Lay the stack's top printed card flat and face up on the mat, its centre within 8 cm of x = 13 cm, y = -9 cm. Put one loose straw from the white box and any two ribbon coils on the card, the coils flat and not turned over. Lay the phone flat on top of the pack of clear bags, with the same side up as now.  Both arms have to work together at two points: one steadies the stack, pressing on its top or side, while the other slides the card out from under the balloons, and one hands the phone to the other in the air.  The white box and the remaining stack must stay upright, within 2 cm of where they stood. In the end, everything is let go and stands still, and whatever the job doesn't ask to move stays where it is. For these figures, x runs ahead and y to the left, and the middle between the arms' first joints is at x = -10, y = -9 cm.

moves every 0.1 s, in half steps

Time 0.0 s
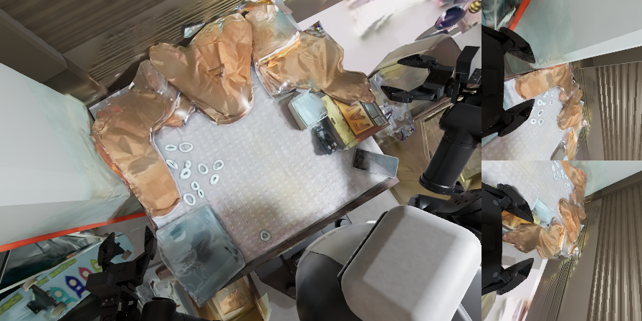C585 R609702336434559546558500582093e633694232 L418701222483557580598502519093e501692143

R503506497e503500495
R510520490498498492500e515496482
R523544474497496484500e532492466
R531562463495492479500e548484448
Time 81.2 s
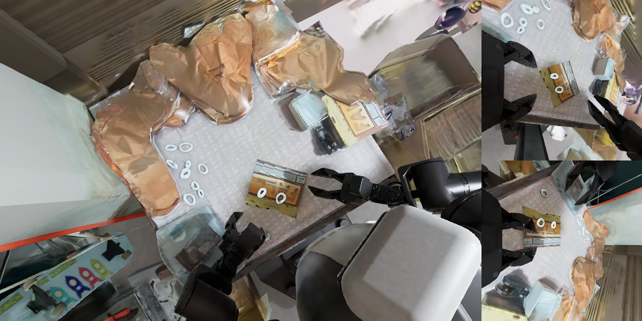C585 R557729255431569520528500596036e680649249 L508730222533584543579501438070e459646124

hold
hold
hold
hold
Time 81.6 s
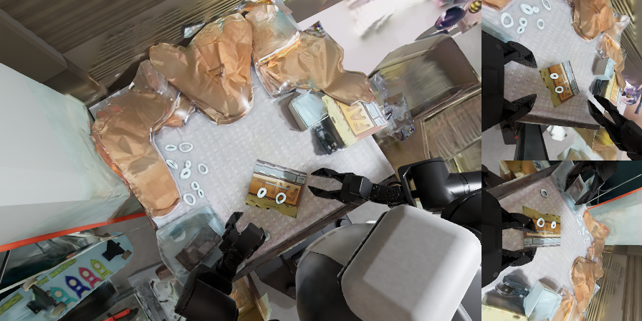C585 R557729255431569520528500596036e680649249 L508730222533584543579501438070e459646124

done
